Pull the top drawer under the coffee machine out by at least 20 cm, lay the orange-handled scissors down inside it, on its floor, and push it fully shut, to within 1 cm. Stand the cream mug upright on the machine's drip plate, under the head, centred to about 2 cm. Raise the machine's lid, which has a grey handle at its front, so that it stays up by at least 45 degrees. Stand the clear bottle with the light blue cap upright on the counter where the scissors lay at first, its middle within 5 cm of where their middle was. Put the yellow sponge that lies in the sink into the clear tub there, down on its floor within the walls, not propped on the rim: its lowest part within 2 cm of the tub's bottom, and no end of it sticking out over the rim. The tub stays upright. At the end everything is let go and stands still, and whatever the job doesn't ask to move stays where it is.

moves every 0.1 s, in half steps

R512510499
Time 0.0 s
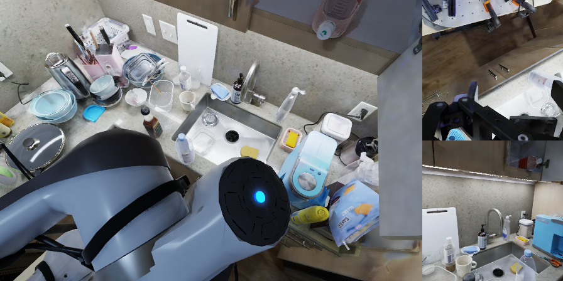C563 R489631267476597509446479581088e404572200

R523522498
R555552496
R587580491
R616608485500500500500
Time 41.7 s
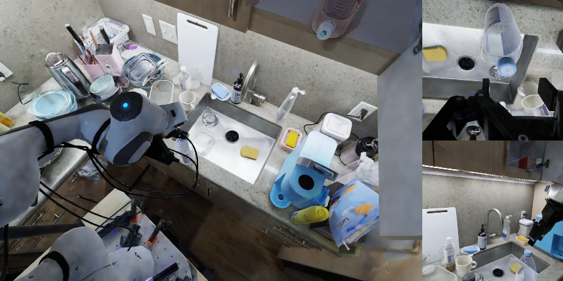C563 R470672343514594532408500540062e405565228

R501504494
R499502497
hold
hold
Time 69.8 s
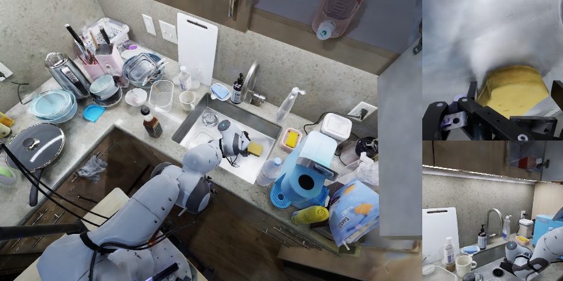C563 R564786380552585504510489599088e476671291

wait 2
R505500498
R510502498
R513502495
R515504492497500501500
R510504489
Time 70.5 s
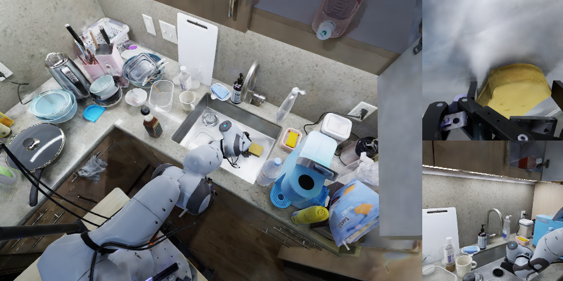C563 R566786379552585504510489599088e476672291

R505504485496502503500
R499504484496502505500
R496502480497500507500
R492502476495500511500
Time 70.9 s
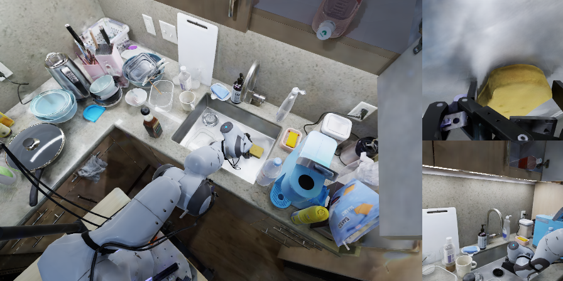C563 R567787377551586504510490599088e477672290

R491500473494500513500
R488500470493502514500
R484500468493502514500
R483500467493500514500
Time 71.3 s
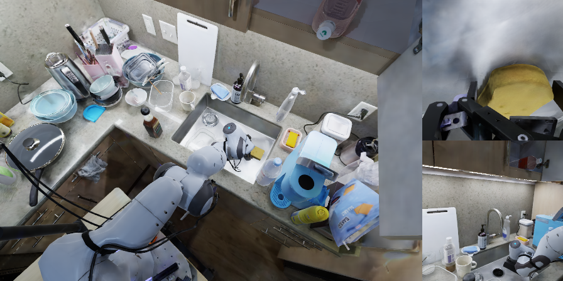C563 R568788374548588502510492599088e479669290

R479500465494500517500
R479498465494500517500
R478498463493500519500
R478498463494500517500
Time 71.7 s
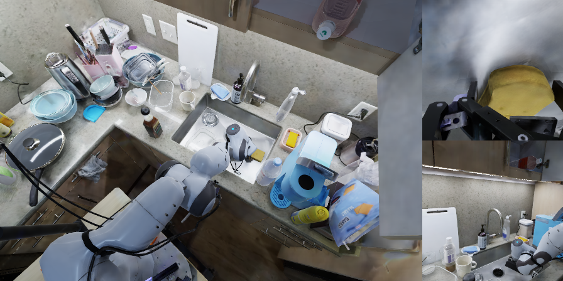C563 R567788370543590501510494599088e481665290

R477498465494500517500
R476498466494500517500
R475498468494500517500
R477498474494500513500
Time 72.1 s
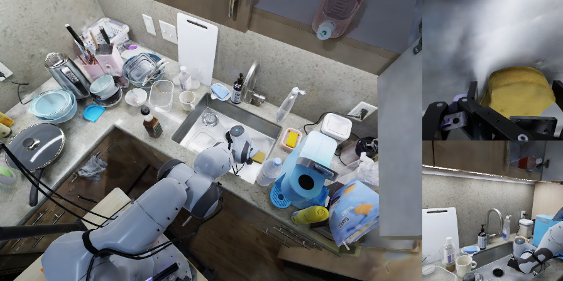C563 R567788367538593501510495599088e484662289

R478496481493502510500
R478496485494502508500
R478496490495502506500
R478496490495502506500
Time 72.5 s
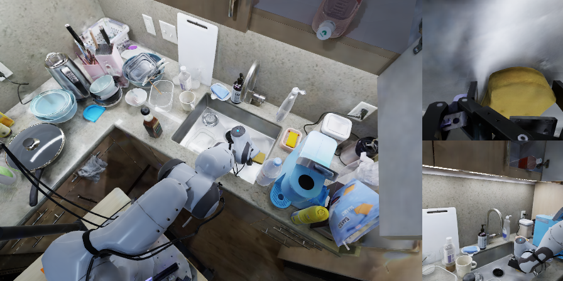C563 R567788366537593500510496599088e484661289

R478496490495502506500
R483496490495502506500
R488496492496500505500
R496494494
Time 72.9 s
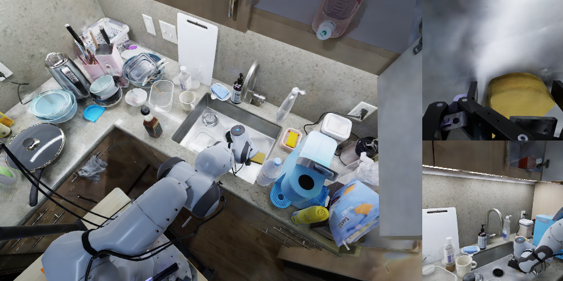C563 R564788365534594498510498599088e484659289

R502496496
R504498497
hold
hold
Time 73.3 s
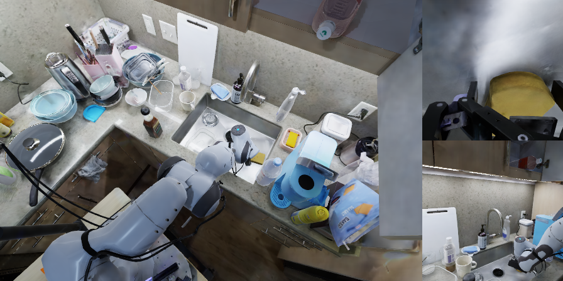C563 R564788364534594498510499599088e485658289

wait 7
R505500504502504501500
R506500505504508502500
R507500508503512504500
R512498508505516504500
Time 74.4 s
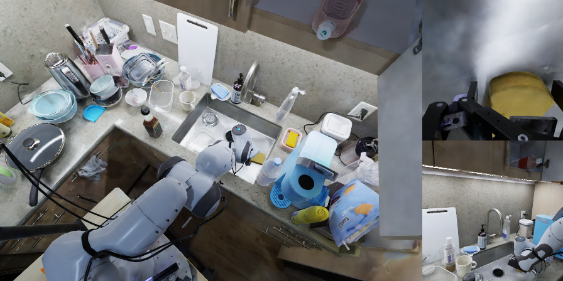C563 R564787364532595497513498599088e485658289

R513500511505518504500
R515504510506518505500
R516506508507520503500
R515508505507520503500
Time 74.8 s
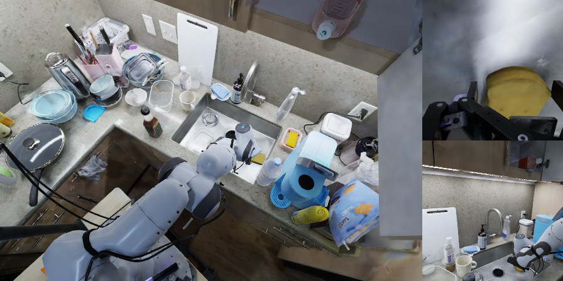C563 R565786365528596497521497598088e485659288

R517508502507520503500
R517508502507520503500
R518508500507522503500
R516506499507522503500
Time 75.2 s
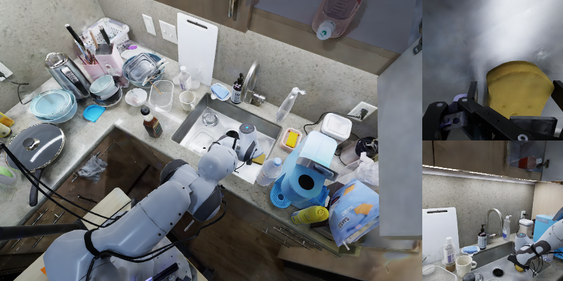C563 R567786364525597497528495596088e486661287

R515506501505522503500
R513506500505522503500
R510506503504516500500
R509508504503512499500
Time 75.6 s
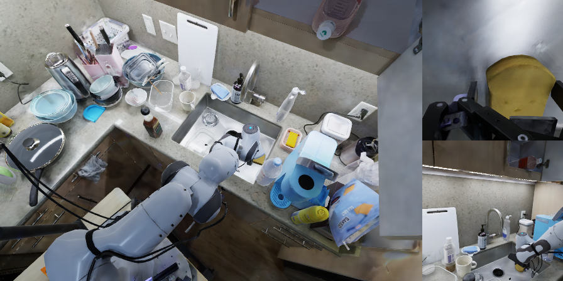C563 R568786363522597497534495594088e486663286

R506508505503510499500
R505508504504508497500
R505508504504508497500
R505508504502508496500
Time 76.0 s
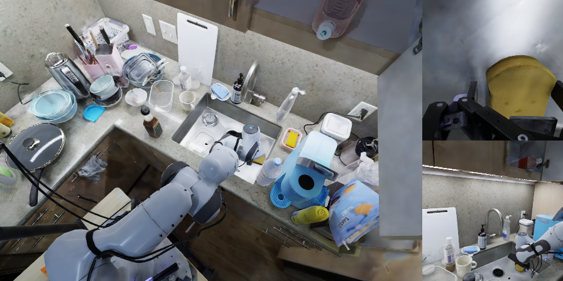C563 R568786363522598497536494593088e486664286

R506506505502506496460
R505504504502502496460
R503502504501500498460
R501500503499500497460
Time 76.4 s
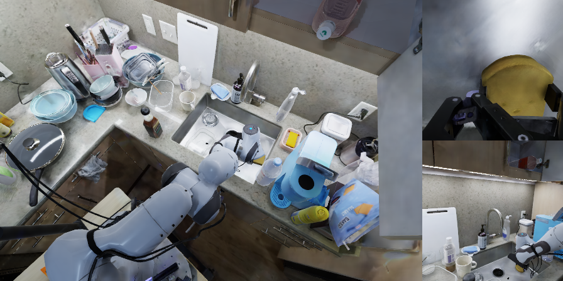C563 R569787364523597498538493592067e486666285

R501498503498500499460
R500500500498500499460
R501500498498500499460
hold
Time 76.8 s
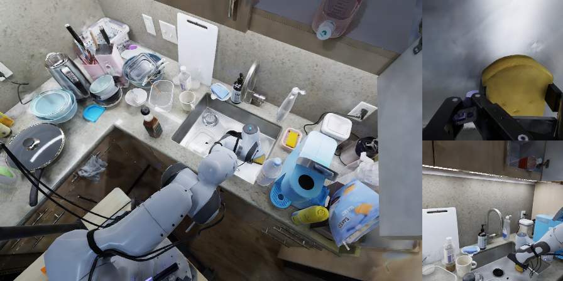C563 R569787364523597498538493592068e485666286

R500500496
R500498496
R500498496
R500498496
R500498496
R500498496
R500498496
R500498496
R500498496
R500498496
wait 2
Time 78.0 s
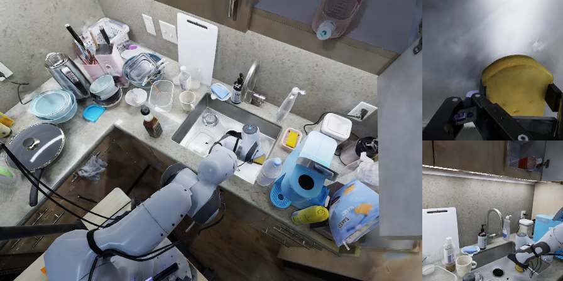C563 R569787364524597498538493592068e485666286

hold
hold
hold
hold
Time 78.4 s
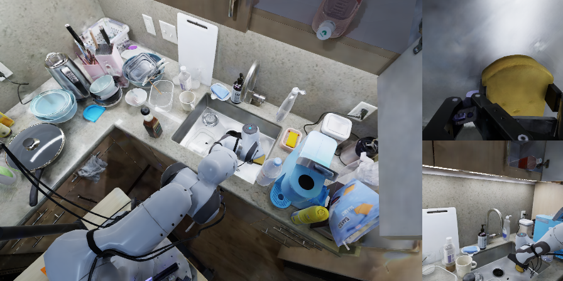C563 R568787364523597497538494592068e485666286

hold
hold
hold
hold
R494488504
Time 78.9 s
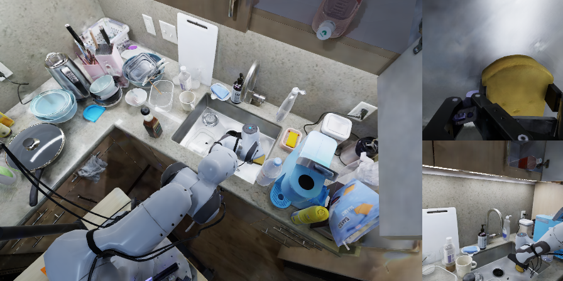C563 R568787364523597497538494592068e486664286

R487474505
R473448509502496501490
R461426512502494501490
R444404511499486502490
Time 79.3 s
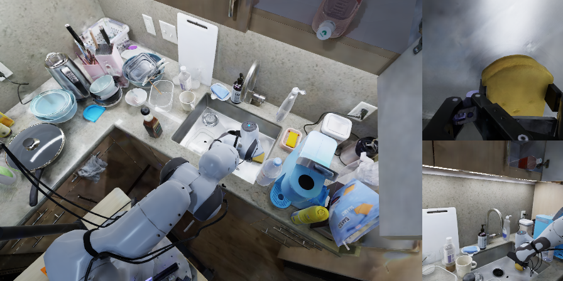C563 R566781365523597498537493593067e487655287

R429390506498480504490
R410388503497470505490
R394392503497462507490
R371418509496448509490
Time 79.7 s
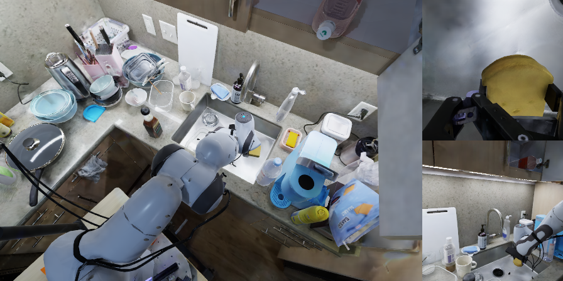C563 R556765368523597499525495597067e486635289

R355442515495438511490
R347470522495430511490
R349488527495426511490
R354498532497424512490
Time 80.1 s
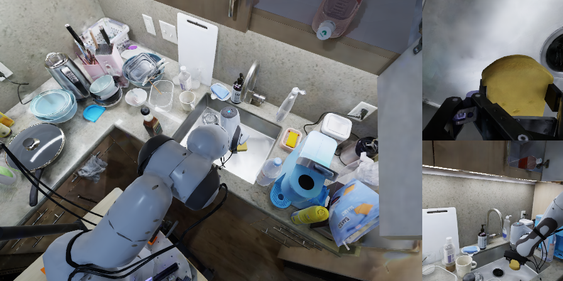C563 R534761371518598501493500600067e482622289

R360500537497424510490
R363500541497424510490
R366498542497424510490
R367496545499424511490
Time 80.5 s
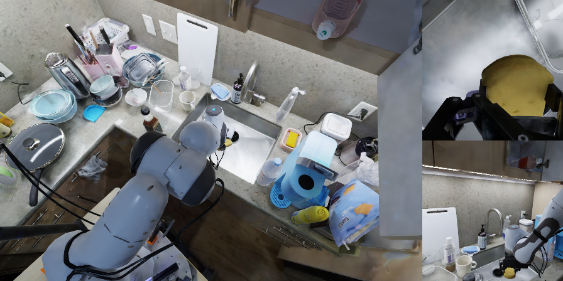C563 R513762375511599503457503590067e479618291

R368496548499426511490
R374496546498428508490
R379498544498428508490
R405498536497442507490
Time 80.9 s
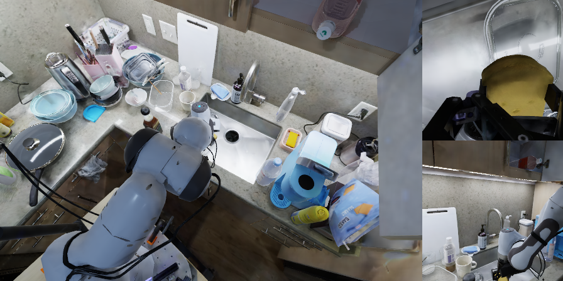C563 R493762380505600504429501570067e476618292

R430498531497454505490
R466498524498470504490
R489500519501482503490
R499500515502490501490
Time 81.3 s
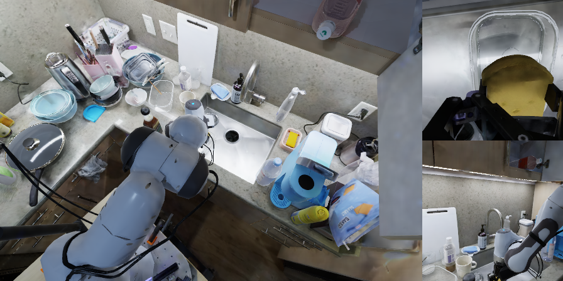C563 R486762382504600503420501560067e475617293

R502502514502492501490
R502502514502494501490
R502500514502494501490
R502500514
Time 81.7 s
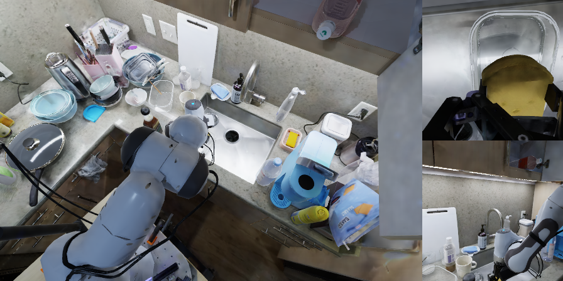C563 R486762382504600503419501559067e475617293

R502500514
R502502514
R501504512
R501506507
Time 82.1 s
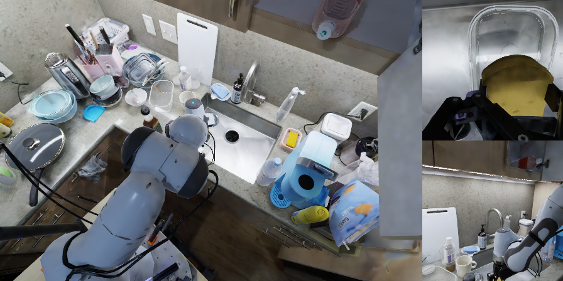C563 R486761384504600504418501558067e475618293

R498506504
R499504502
hold
hold
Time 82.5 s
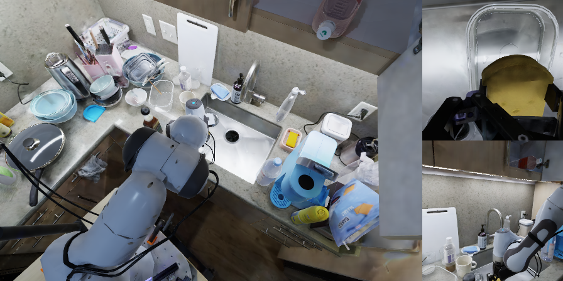C563 R486762384503600504418501558067e475619294

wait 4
R498514499
R500528500
R501550503499502502490
R504570506
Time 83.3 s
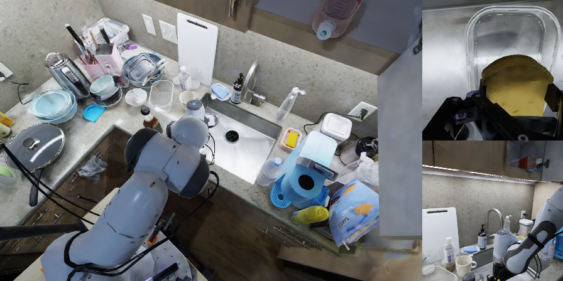C563 R486765383502600503419500558067e476622294

R506578510502504501490
R507580512
R508572515
R507560519504500495490
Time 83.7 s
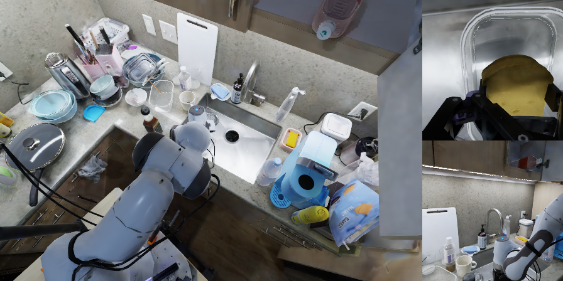C563 R486776382500600502420499560067e476630296

R506548520505500494490
R507540519505500494490
R507526519505500494490
R507516517505500494490
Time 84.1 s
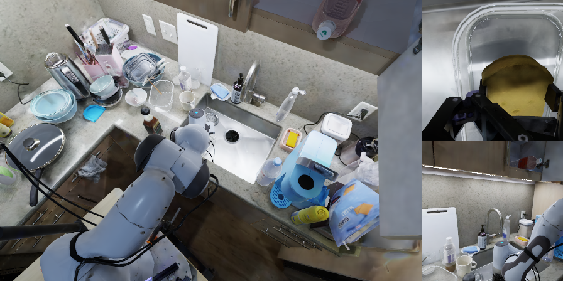C563 R486781383501600502420499560067e476635297

R508508515504500495490
R509504513504500495490
R507504512504500495514
R506506510504500495512
